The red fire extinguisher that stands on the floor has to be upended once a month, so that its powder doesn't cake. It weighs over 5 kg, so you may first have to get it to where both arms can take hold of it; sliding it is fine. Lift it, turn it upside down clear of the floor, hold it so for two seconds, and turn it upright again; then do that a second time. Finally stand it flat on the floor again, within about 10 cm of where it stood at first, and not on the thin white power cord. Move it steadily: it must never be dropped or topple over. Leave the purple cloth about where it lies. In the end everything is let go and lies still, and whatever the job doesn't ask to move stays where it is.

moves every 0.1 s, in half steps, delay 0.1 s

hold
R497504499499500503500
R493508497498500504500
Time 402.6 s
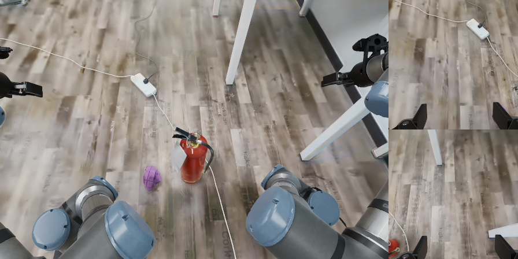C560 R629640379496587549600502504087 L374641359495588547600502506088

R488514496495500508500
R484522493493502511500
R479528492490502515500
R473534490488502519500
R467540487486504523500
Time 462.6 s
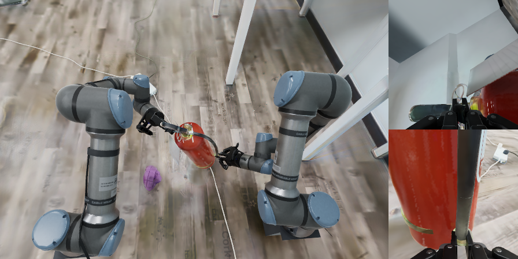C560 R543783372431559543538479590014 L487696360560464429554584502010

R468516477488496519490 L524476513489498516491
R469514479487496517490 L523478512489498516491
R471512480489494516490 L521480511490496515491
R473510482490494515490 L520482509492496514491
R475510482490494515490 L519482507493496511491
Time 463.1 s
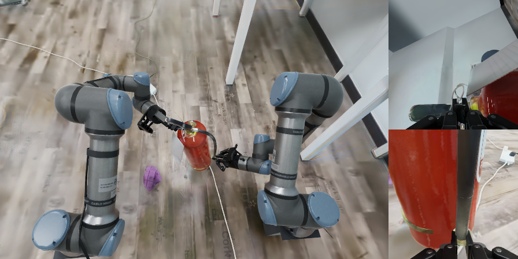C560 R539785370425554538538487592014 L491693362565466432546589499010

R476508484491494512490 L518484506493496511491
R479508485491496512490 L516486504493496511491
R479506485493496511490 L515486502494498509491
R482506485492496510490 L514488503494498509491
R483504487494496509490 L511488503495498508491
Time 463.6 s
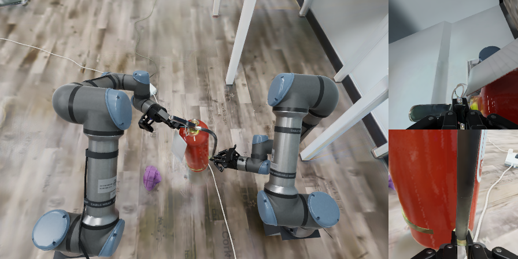C560 R536787369421551535536492593014 L494692363568468434541591497010

R485504486494496509490 L511488503495498508491
R486504485494496509490 L510488501494498506491
R487504487494496506490 L507490500496500505491
R487502487494498506490 L507490500496500505491
R490502487494498506490 L505490501
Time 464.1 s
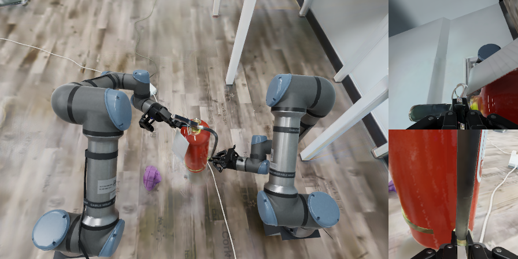C560 R534787368419548533535495594014 L495691364570469436538593496010

R490502487494498506490 L507490500496500505491
R490502487494498506490 L506490499
R489502490496498505490 L506490499498498504491
R489502490496496505490 L506490499
R489502490496496505490 L506492499498498504491
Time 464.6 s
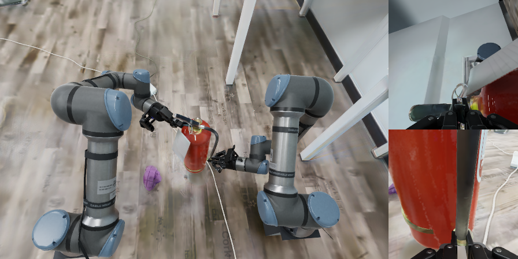C560 R533788368418547532534497594014 L496690364571470437535593495010

R488502488496496505490 L504492500
R490502487494496506490 L506492499496500505491
R490502487494498506490 L506490499
R493500488496498505490 L503492498
R494500490 L502492499
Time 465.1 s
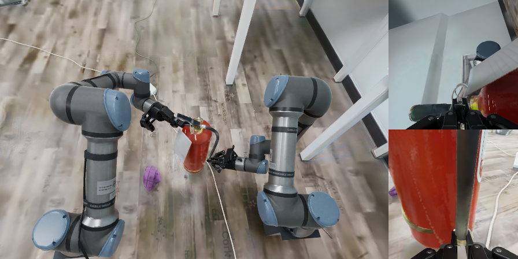C560 R532788368416545530533499594014 L498690365573471438533594495010

R497498490 L501492497
R497498490 L499492498
R497498490 L499492498
R498498492 L499494498
R498500492 L499494498
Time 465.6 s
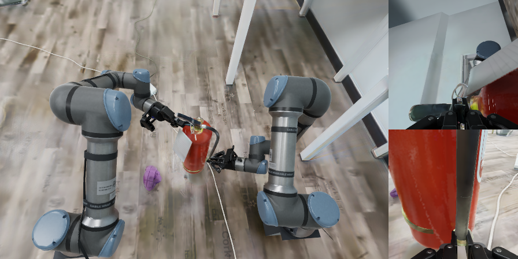C560 R531788367416545529533499595014 L498690365573471438533594494010

R500500496 L499494498
L499494498
L499494498
L499494498
L499494498
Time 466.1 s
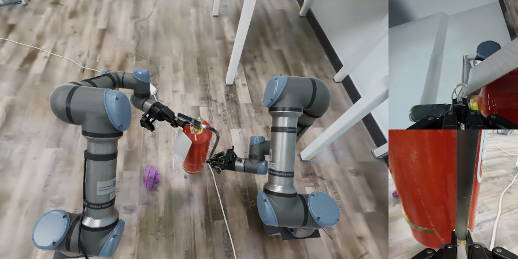C560 R531788366415545529532500595014 L498690365573471438533594494010

L499494498
R504498502501502497490 L495496496
R507498503 L492498495502502496491
R515494505504504491490 L485500495504504491491
R521492508506506487490 L477504493504506488491
R531488512507508481490 L469508491507508481491
R537486515510510478490 L463514489508510479491
R543484516512510477490 L459516487512510477491
R544482518513510476490 L458520485512510477491
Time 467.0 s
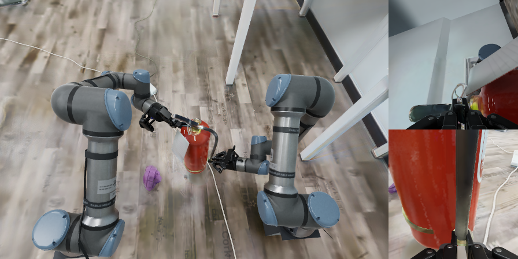C560 R535787367420550533535495593014 L494691363568468435540592497010

R541484517513508478490 L461518486512508477491
R541482517514508477490 L463520485512508477491
R540480520514506477490 L462522483512506477491
R541480522516506476490 L463524481513506476491
R541478522515506475490 L463526481513506476491
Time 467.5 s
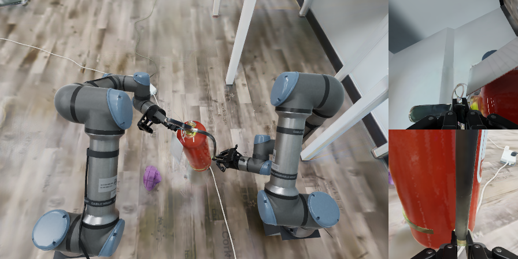C560 R541784369428556540538484591014 L489694361562465430551586501010

R541478522516504476490 L464526480514506477491
R540476523516504476490 L466528478514504477491
R540476523516502476490 L468530477514504477491
R541474525516502476490 L469532476514502477491
R539474526516502476490 L469534476514502477491
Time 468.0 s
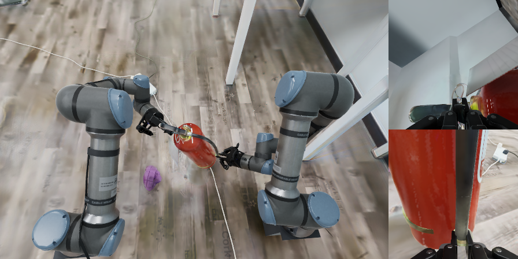C560 R546780372435561545536473589014 L484698358556464426560579507010

R539472526516500476490 L471534475514500477491
R537470527516500476490 L473534474514500477491
R537470527517498478490 L476536475514498477491
R535468528519498477490 L476536475514498477491
R535468528519498477490 L477538474514498477491
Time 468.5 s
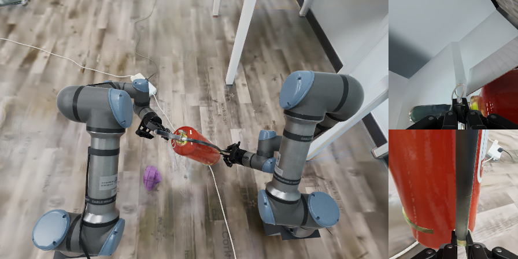C560 R552776375442564550532462587014 L480703355552464423569571514010

R534468526519498477490 L477538474514498477491
R527474521515498482490 L483530480510498482491
R525472522513498483490 L484532482510498482491
R525470522512498481490 L486532480510498482491
R527468526514498480490 L485536479512498481491
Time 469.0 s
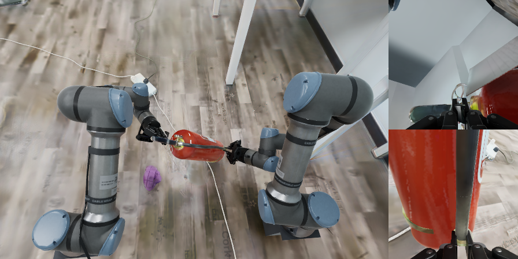C560 R556772378448566554526452584014 L478708352550464421576563519010

R527464526515496479490 L486540476514496480491
R528462527517496478490 L486540476513496478491
R522470522513496483490 L489534481510496482491
R522468522512496481490 L490534480509496483491
R522466522512496481490 L491536482510496482491
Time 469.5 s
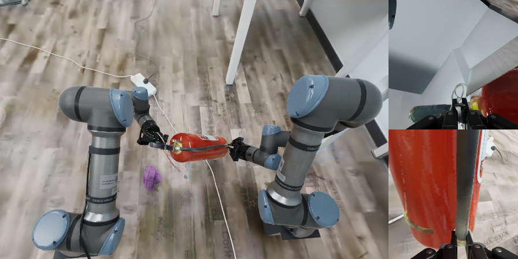C560 R559767381453567558520444581014 L476714349548465420581553525010

R523464523514496480490 L492538479509496480491
R523460526515496479490 L494542478511496479491
R523458526517494478490 L494544478513496478491
R519464524514496480490 L496536481510496482491
R518462522514496480490 L496536481510496482491
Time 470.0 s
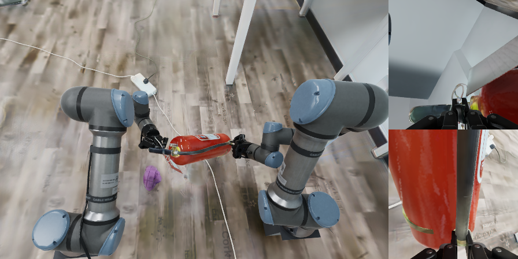C560 R562762384458568561512438577014 L475719346547465419585543531010

R518462522514496480490 L499536482510496482491
R518458522514494480490 L499540482509496480491
R519456524515494479490 L500542481511496479491
R517452525514494477490 L500544481510494478491
R515460521512496481490 L501538483507496481491
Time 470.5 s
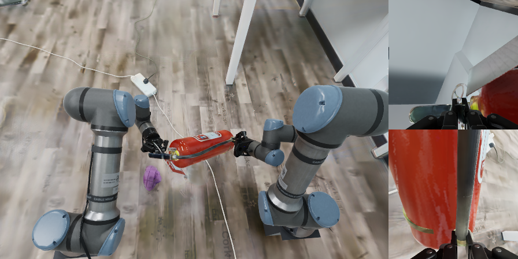C560 R565757386463568564503433574014 L475725344546466418588533535010

R513458522512496481490 L502538485507496481491
R512456521514496480490 L505538485509496480491
R512454521514496480490 L505540485509496480491
R512450521515494479490 L507544484511496479491
R512448521515494479490 L508546486513494478491
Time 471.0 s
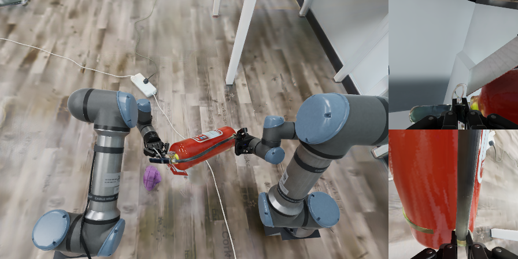C560 R567751388469568566494429570014 L475731342544466417590522539010

R511456519514496480490 L507538489510496482491
R509456518514496480490 L510538489510496482491
R509454518514496480490 L511538491510496482491
R509450518514496480490 L513540490509496480491
R509448518515496479490 L513544490511496479491
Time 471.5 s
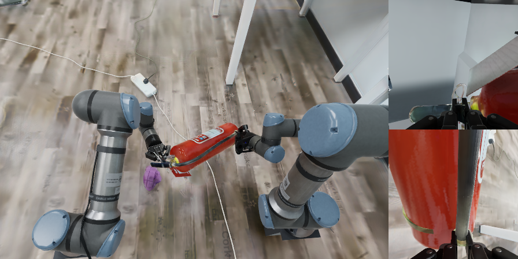C560 R568745390474567570485426565014 L476737340543467416590510542010

R508446516515494479490 L514544492511496479491
R507452515512496481490 L512538493510496482491
R504452514514496480490 L515538493510496482491
R504450514514496480490 L516538495509496480491
R504448514515496479490 L519540496511496479491
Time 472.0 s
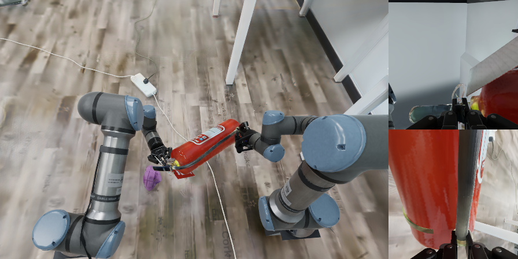C560 R569739391478565573475424560014 L478742339541467415590499544010

R503444512515496479490 L520542495511496479491
R501444513515496479490 L520542495511496479491
R500450512513496483490 L519536496510496482491
R499450510515496482490 L520536498510496482491
R499448510515496482490 L521536499510496482491
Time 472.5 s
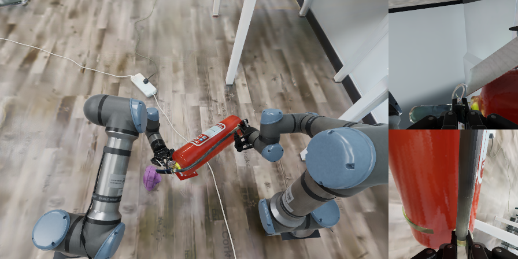C560 R569732392483562576466424555014 L481748339540468414588487546010

R498446508516496481490 L523538500512496481491
R498444508516496481490 L524540502512496481491
R495442508515496479490 L526540501514496480491
R495448508515498482490 L523534503510496482491
R494448506515498482490 L524534502510496482491
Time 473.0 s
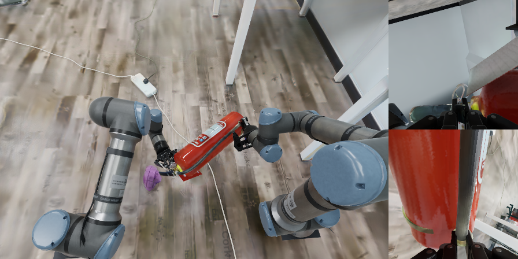C560 R569725393487558580457424549014 L484754339538470413585475546010

R493448504515496482490 L525534503512496481491
R491446505516496481490 L528534504512496481491
R490444503516496481490 L529536506514494480491
R490442503518496480490 L532536506514494480491
R490450503516496483490 L526530505511496484491
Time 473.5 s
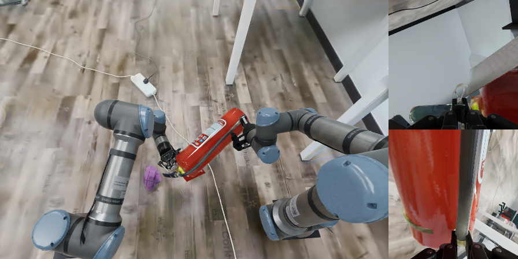C560 R568719393491554584449425543014 L487759339537472411581463546010

R489450502516496483490 L527530507513496483491
R489448502518496484490 L530528507514496485491
R487446501518496484490 L531530509515494482491
R486444499519494481490 L534530510515494482491
R485444498519494481490 L535532512515494482491
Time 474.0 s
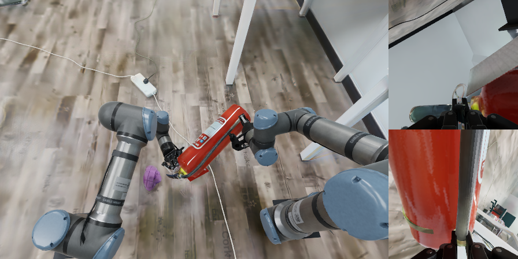C560 R567712392494548587441427536014 L491764340537476410576453544010

R486452499517496485490 L531526509512494486491
R485452498517496485490 L532524511512494486491
R485452498517496485490 L532524511514494485491
R482448497518494484490 L536524513516494483491
R481446495520494483490 L537526515516494483491
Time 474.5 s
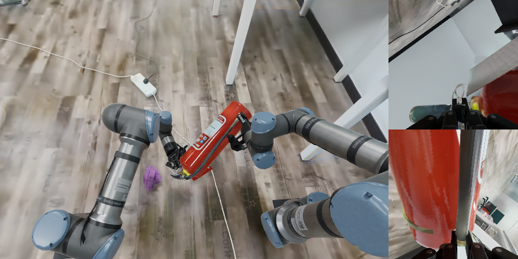C560 R565706392495542591434430529014 L496768342538479410571443543010

R480446494520494483490 L538526517516494481491
R482454494517494485490 L532520514512494486491
R483456491517494485490 L532520514514494485491
R482456490517494485490 L533518515514494485491
R479454489518494484490 L536520518516492483491
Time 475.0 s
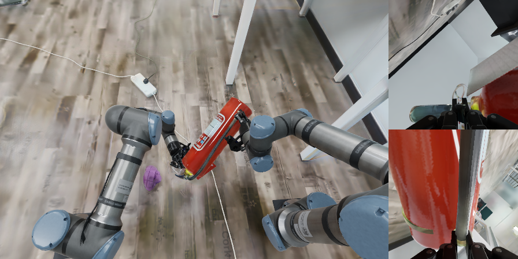C560 R562699391495534594427434520014 L501771344539483409564434540010

R478452487520494483490 L539520518517492482491
R477452488520494483490 L540520520517492482491
R482462490516494488490 L533516515513494487491
R481462488516494488490 L534514517513494487491
R480462486518494487490 L535514519515492486491
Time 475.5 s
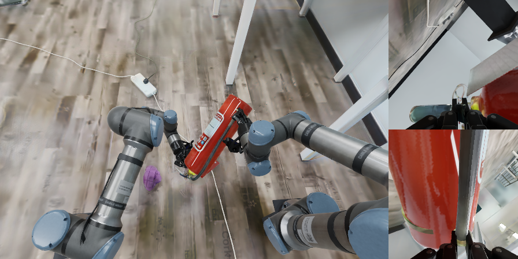C560 R559694389494526596422439512014 L506774347541488409557426536010

R477458486520494486490 L537514522517492485491
R476456484521492485490 L540514523518490484491
R475456482520492483490 L541514525518490484491
R474458481520492483490 L542512526518490484491
R473458479520492483490 L540510527517490482491
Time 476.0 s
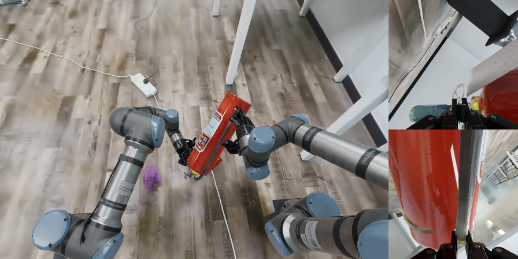C560 R556688386492518598417445503014 L511777350544493410549419531010

R473458479521492485490 L541510529519490481491
R472460477523490484490 L542508531519490481491
R475462478521492485490 L541508529520490483491
R474464476521490485490 L539506530520490483491
R475464473521492485490 L540504532520490483491
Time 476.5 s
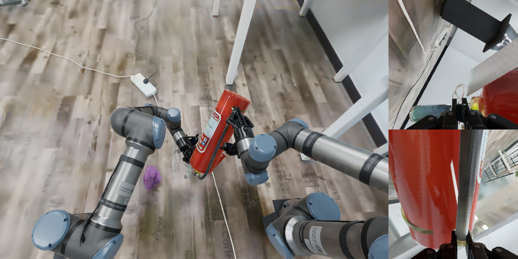C560 R552683383488509599412453493014 L517778354548497412540412525010

R474464472521490485490 L540502535520490483491
R472462473523490484490 L541500536520490483491
R475464473522492487490 L538498536521490485491
R474466472522492487490 L538496536521490485491
R471466471522492487490 L536494537521490485491
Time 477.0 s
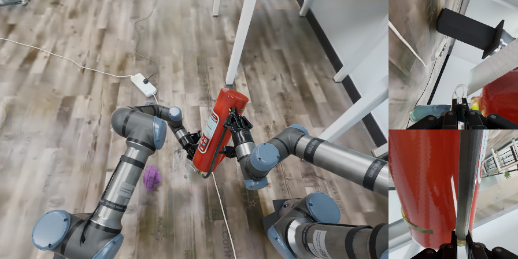C560 R548679379483500599409462484014 L522780359553502415531407517010

R471468468522490487490 L537492538521490485491
R471468468524490486490 L536492541522490482491
R472470470522490487490 L535490539521490485491
R473472467522492487490 L534488540521490485491
R473474467523492488490 L532486541521490485491
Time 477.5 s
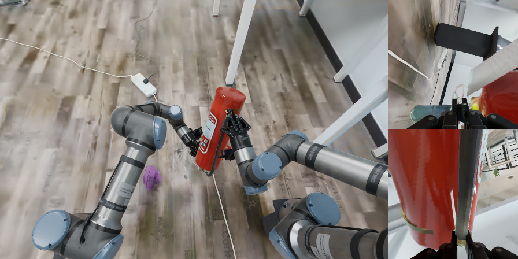C560 R543675374477491597407472475014 L527779364557506418523403509010

R474474464523492488490 L532486541523492484491
R473476463525492487490 L531484544523492484491
R474476464523492488490 L530484542523492484491
R475478462523494488490 L529482543523492484491
R475480462523494488490 L527480545524492486491
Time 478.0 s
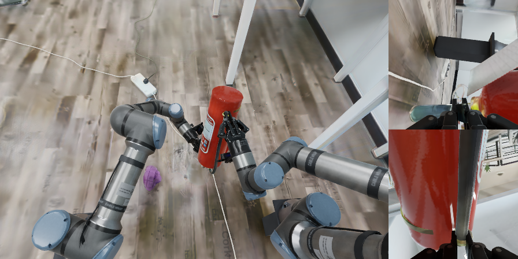C560 R539673369472482594407482468014 L531778370561511422515401499010

R476482461523494488490 L527478545524494486491
R476484461523494488490 L525478546522494487491
R477486462522496489490 L523478542522494487491
R480488467520496490490 L520480537519494489491
R482490471519498493490 L517480536517496490491
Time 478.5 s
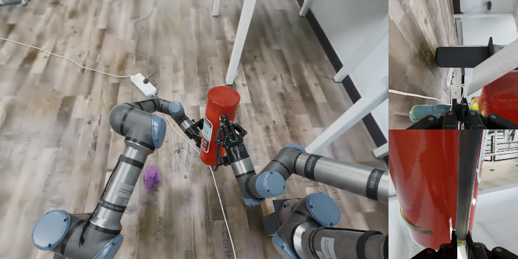C560 R535671363467474591407492464014 L534776375565515425509401488010

R486492473517498494490 L513480534516496492491
R487494475516500495490 L511480530515498493491
R488494477514500496490 L510480529515498493491
R489494478512500497490 L509480527515498493491
R492494479512500497490 L510482524513498494491
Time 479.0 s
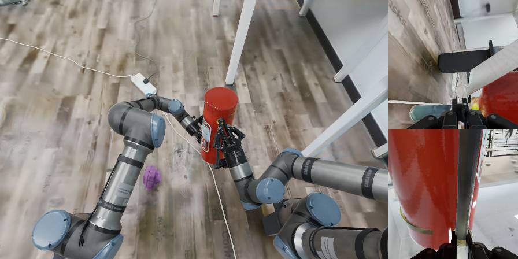C560 R533671359464468588407499462014 L536775379566518427505402480010

R494496483511502498490 L509482523513498494491
R495496484511502498490 L508484521510500494491
R496496486509502499490 L507484519509500495491
R498496489509502499490 L508486516509500495491
R498496489507502500490 L508486516507500496491
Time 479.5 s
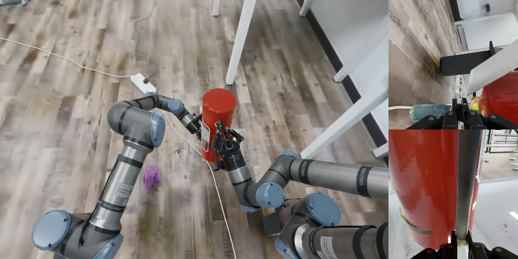C560 R531671356463464586408503462014 L537773382567520428503403475010

R499496491506502499490 L507486515508500498491
R499494491 L507486515508498498491
R500494493504502500490 L507486515508498498491
R501494495 L506488513505498497491
R501496495505502501490 L504488511
